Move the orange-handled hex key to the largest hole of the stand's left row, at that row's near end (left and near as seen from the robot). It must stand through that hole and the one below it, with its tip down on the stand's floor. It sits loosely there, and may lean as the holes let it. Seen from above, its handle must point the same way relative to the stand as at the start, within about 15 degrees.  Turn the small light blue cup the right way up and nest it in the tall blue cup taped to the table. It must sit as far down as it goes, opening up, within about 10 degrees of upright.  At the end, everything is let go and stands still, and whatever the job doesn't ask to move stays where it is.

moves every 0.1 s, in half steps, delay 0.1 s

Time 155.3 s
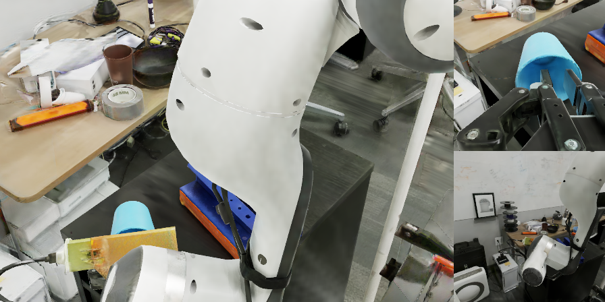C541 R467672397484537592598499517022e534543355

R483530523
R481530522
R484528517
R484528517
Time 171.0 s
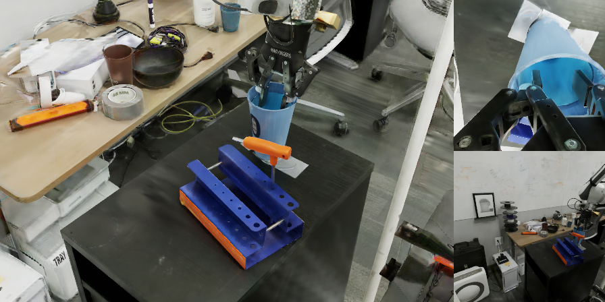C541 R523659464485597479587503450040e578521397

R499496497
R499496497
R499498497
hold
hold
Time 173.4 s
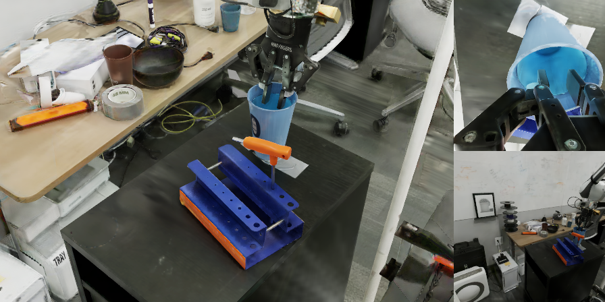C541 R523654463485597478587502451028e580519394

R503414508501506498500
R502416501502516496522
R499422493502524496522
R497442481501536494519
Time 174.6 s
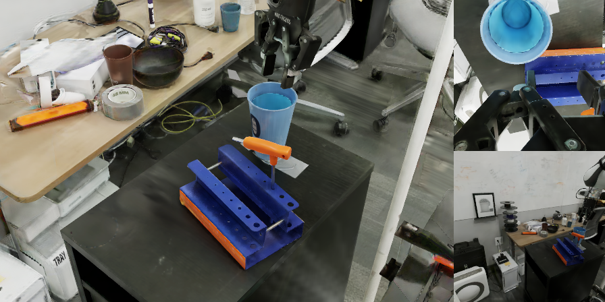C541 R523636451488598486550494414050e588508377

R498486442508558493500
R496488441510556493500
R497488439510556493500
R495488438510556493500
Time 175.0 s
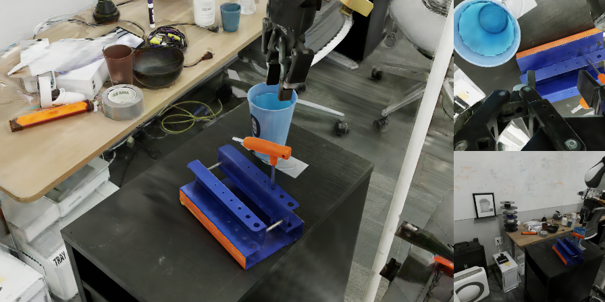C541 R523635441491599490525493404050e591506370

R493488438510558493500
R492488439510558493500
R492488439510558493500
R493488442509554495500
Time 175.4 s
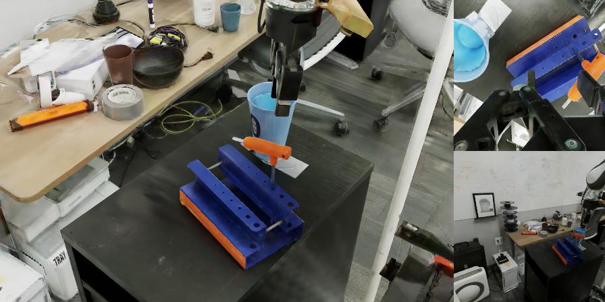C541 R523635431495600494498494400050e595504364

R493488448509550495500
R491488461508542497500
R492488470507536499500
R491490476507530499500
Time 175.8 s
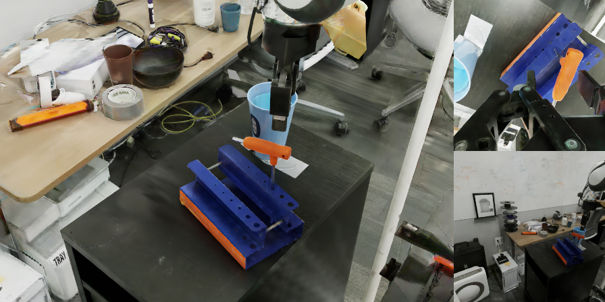C541 R523635423499600496477496403050e597504360

R491490481506526501500
R490490482506522501500
R490490484506520501500
R491490485506520501500
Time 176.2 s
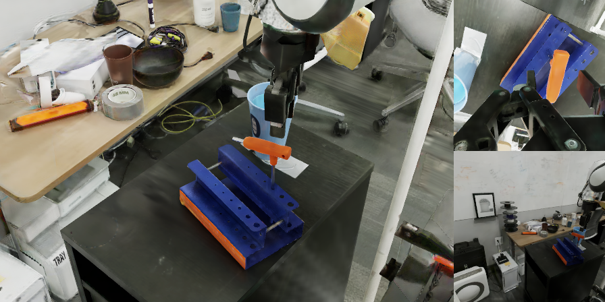C541 R523634420500600497467497406050e598503357

R490490484506520501500
R490490489504516500500
R490490493504510500500
R492490499504506502500
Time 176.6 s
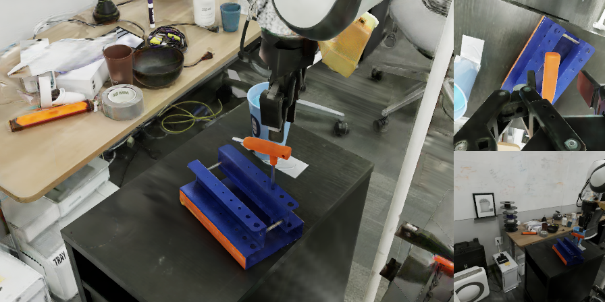C541 R522634417501600498460499408050e599503356

R493492501504504502500
R493492501
R492492503
R493492501
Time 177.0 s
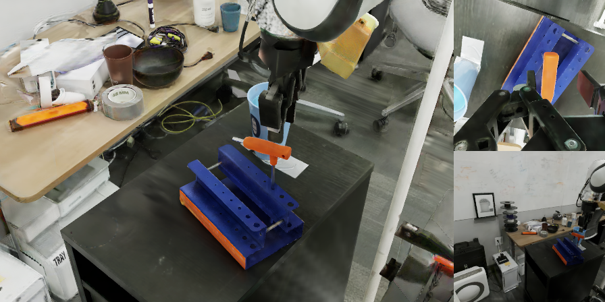C541 R522634417501600499459499409050e599503356

R495494502
R497496503
hold
hold
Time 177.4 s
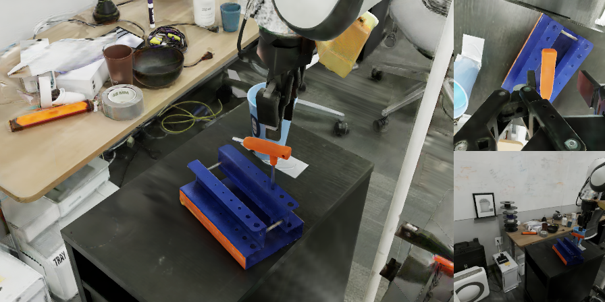C541 R521633417500600500459500409050e599503355

R499502502
R499502502
R499502502
R501502503
R501502503
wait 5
R497508501
R496514500500502500500
R493530501
R490546502498504499500
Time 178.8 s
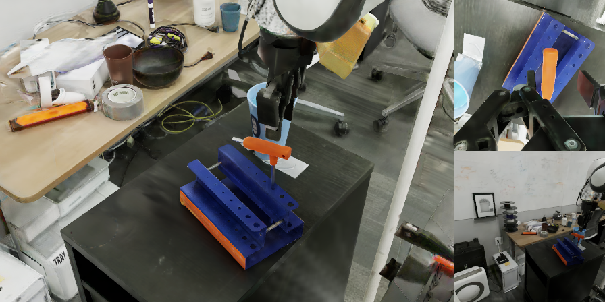C541 R521634417500600501458500409050e599503356

R492554503
R492556503
R492550503498504499500
R492542503
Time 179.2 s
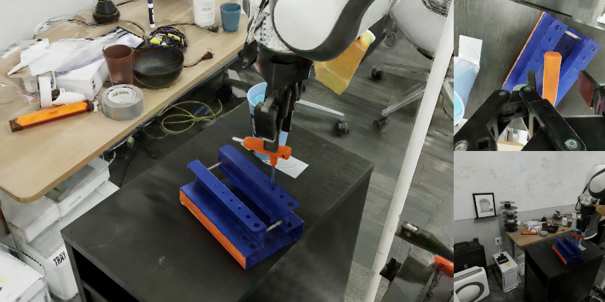C541 R521641418500600500457500410050e595504359

R494534504
R495528502
R497526503
R497520501
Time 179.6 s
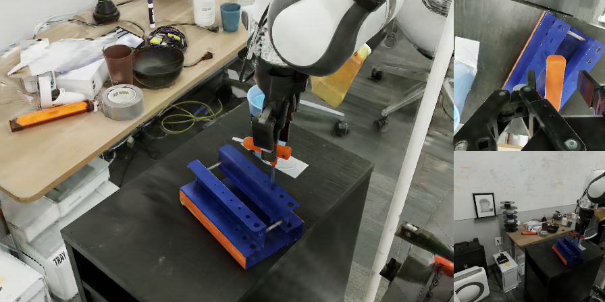C541 R520645418499600500457500410050e593504362

R497520501
R497520501
R497516501
R497514501
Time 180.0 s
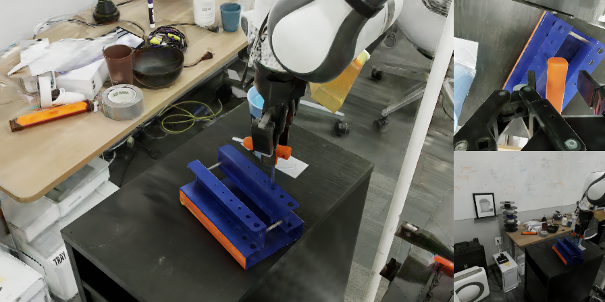C541 R520646418499600500457500410050e592505363

R497510501
R497508501
R499506502
R499506502
R497506501
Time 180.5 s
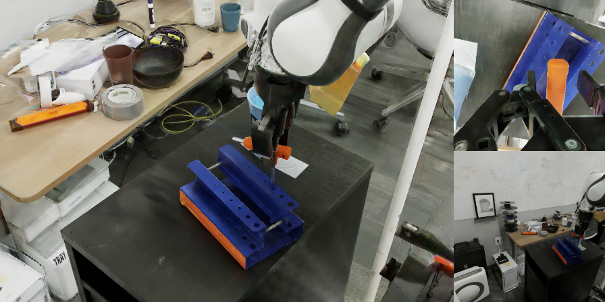C541 R520647418500600500457500410050e591505364

R497504501
R497502503
R497500503
R497498503
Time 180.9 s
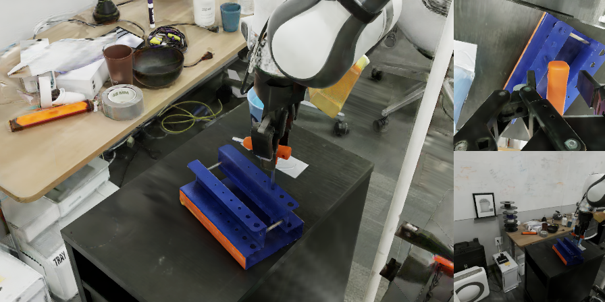C541 R520648418500600500456500410050e591505364

R497498503
hold
hold
hold
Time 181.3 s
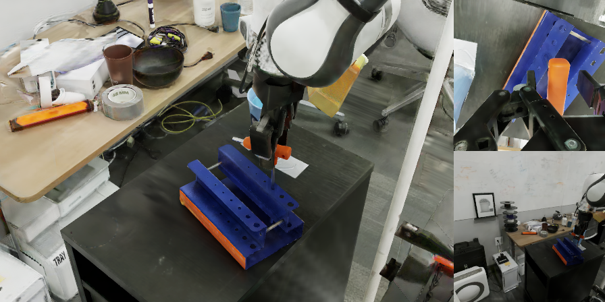C541 R520648418500600500456500410050e590505365

hold
hold
R503500499500500500460
R503500499500500500460
R503500499500500500460
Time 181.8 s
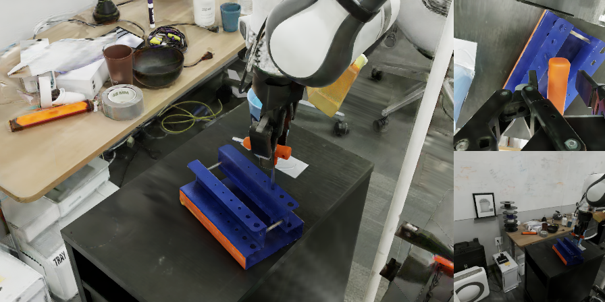C541 R520648418500600500456500410037e590505365

R503500499500500500463
R503500499500500500472
R503500499500500500481
R503500499500500500481
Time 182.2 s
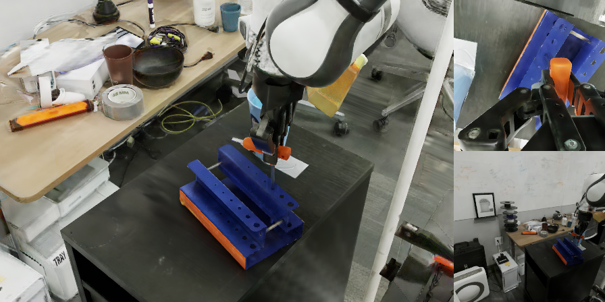C541 R520648418500600500456500410019e591505364

R503500499500500500481
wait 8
R503498499
R503496499
R503492499
R503488499
R503482499
R503476499
R503468499
R503462499
R501456498
R501452498
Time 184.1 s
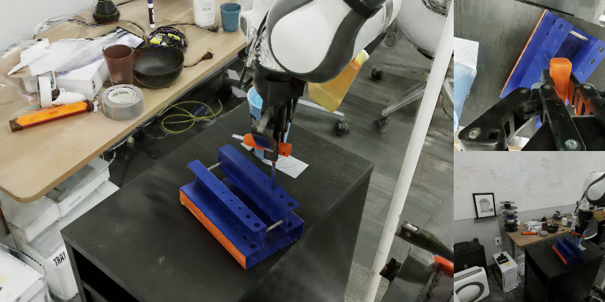C541 R520645418500600501456500410019e592504363

R499450497
R497448497
R497446497
R495446496
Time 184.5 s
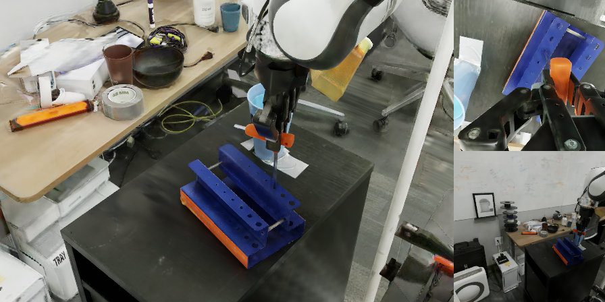C541 R521640418500600501456501410019e595504360

R494444495
R494444495
R492444494
R492446494
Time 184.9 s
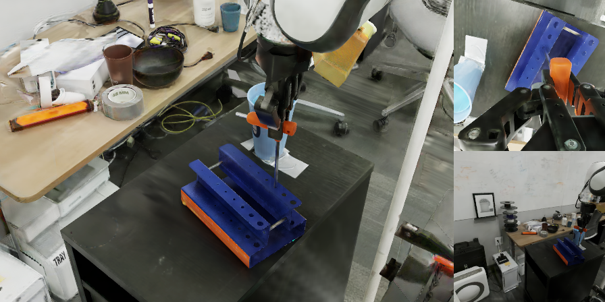C541 R521635419501600502456502410019e598503356

R490446493
R490448493
R490450493
R490452493
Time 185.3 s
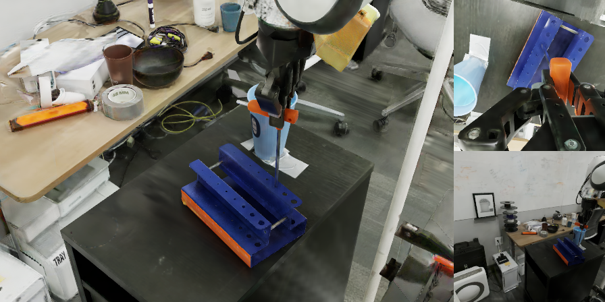C541 R521629419501600502455502411019e601503354

R488462488493498506490
R488470483490498507490
R488476479486496511490
R486480474483496514490
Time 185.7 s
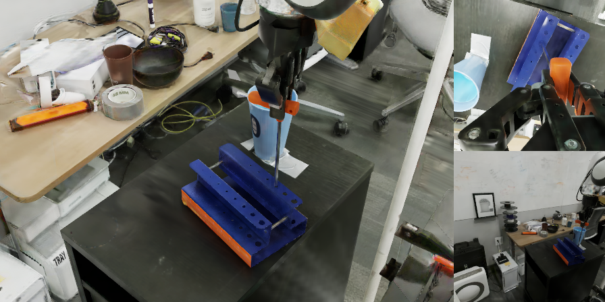C541 R521626418499600500454500411019e602503352

R487482475485496513490
R489484475485496513490
R490484474488496512490
R492486474489496510490
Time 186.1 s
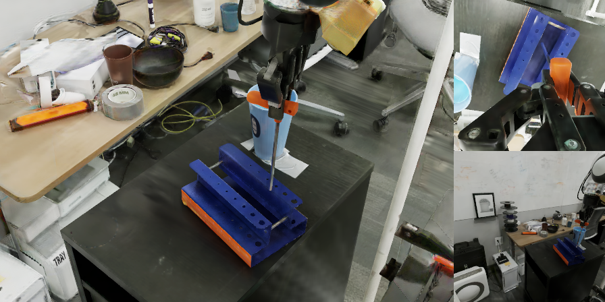C541 R521626417494600495455493411019e603503352

R492486479492496507490
R491486481495496506490
R492486483496496505490
R491486485496496505490
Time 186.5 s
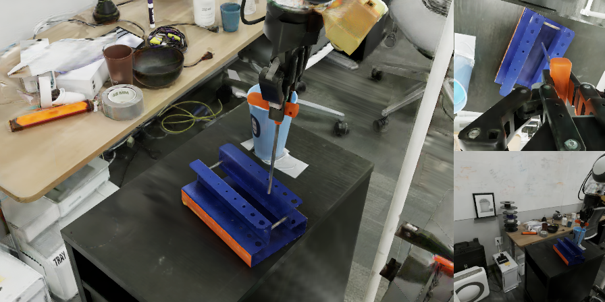C541 R521626416493600494455491411019e604503352

R491486485496496505490
R492486488496496505490
R495490491
R497494497
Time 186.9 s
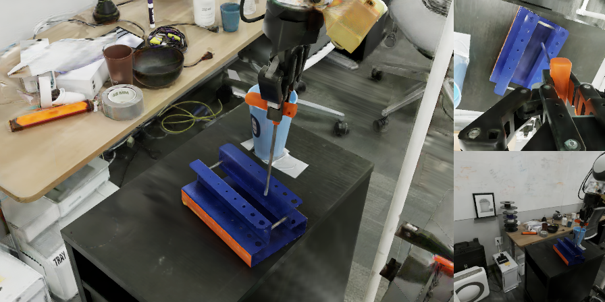C541 R520624414491599492456489411019e605503351

hold
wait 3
R498504495
R497504488
R495508473501496498490
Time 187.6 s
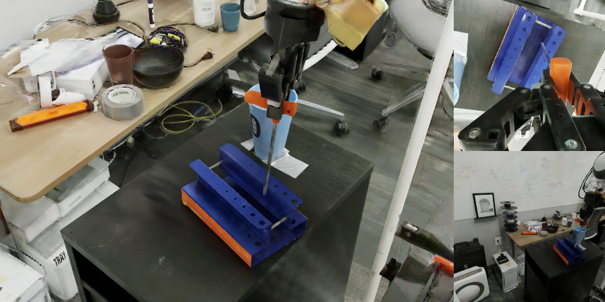C541 R520624414491599491457488411019e606503351

R492508464
R491508463502496496490
R492506465
R494504471503500497490
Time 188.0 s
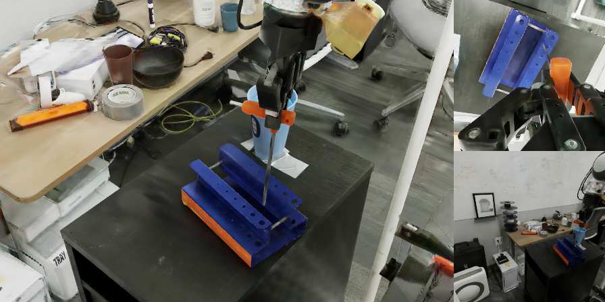C541 R518625409492599490460488409019e606503350

R495504473
R495504476504502500490
R497502481
R497504483
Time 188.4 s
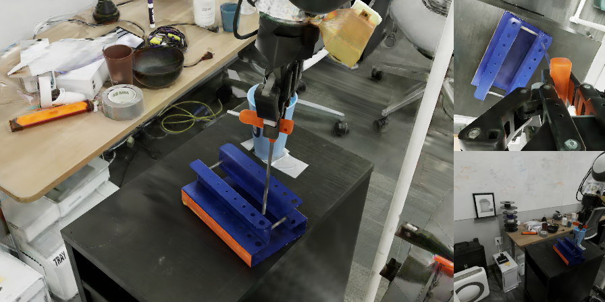C541 R518626405493599490462488408019e606503350

R493506486504502500490
R494508489
R493508492504504500490
R493506497504506500490
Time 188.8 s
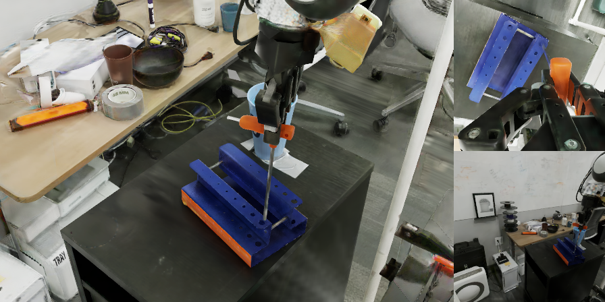C541 R518627404494599490463488408019e606503349

R494504499506506501490
R493504501505506502490
R493504501505504502490
R493502501505504502490
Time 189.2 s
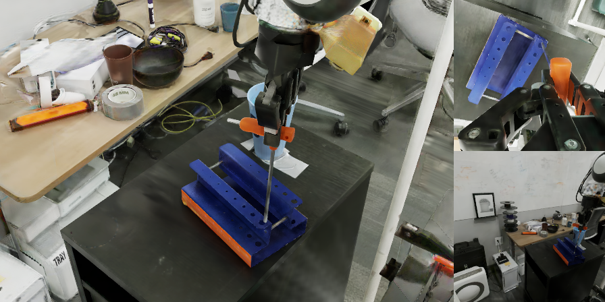C541 R518627403494599490462488408019e606503349

R494502499
hold
hold
R502498505
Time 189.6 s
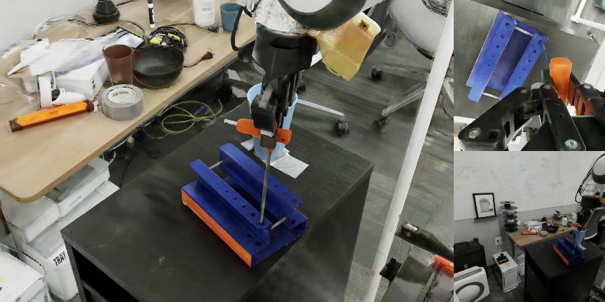C541 R517627403493599492461490408019e606503349

R504498506
R504498506
R503500503
R503500503
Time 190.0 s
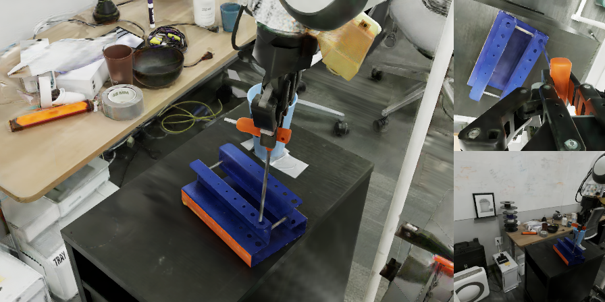C541 R517627403493599492461490409019e606503349

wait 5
R502502501
hold
hold
R502504501
R502504501
R500506500
R500506500
R498506499
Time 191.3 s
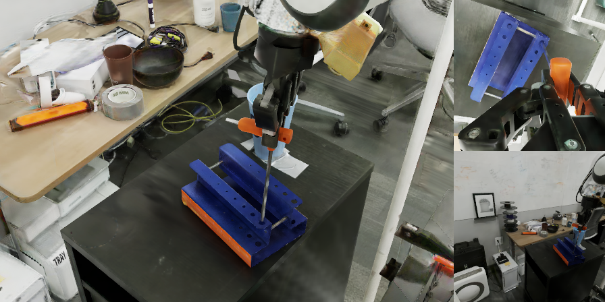C541 R518628403493599492461490408019e606503349

R497506501
R497506501
R497506503
R497506503
R495506502
R495506502
R497506501
R497504501
